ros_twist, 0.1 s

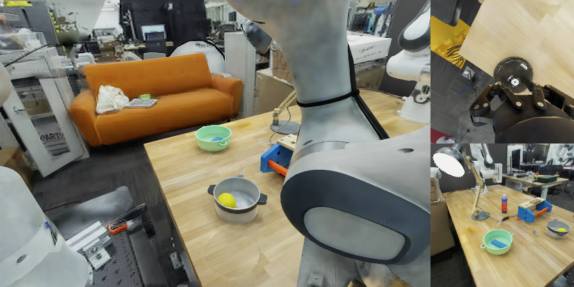R 390 -322 32, -1 1 -100, 87 50 0, 61. Camera 160 -330 457, 45 75 -49, 84 -54 -5

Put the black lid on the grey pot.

twist: {linear: {x: 0.000, y: 0.000, z: 0.000}, angular: {x: 0.00, y: 0.00, z: 0.00}}
gripper: {position: 0.051}
